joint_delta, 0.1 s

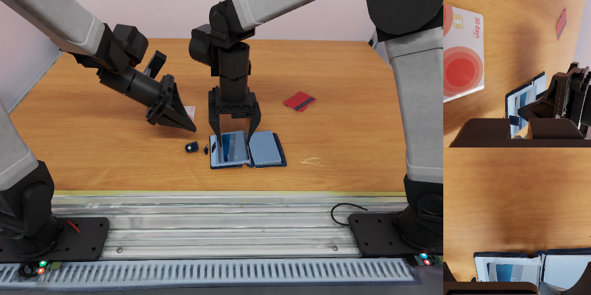R joints 48 123 90 -60 0 47, 217 -17 22, -4 -3 -100, 2 -100 3, 55. L joints -19 98 44 -10 49 -33, 225 76 55, 2 -81 -59, 4 -59 81, 0. Camera -196 31 425, 70 -3 -71, -3 -100 2

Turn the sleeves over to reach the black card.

R493485478519494492494
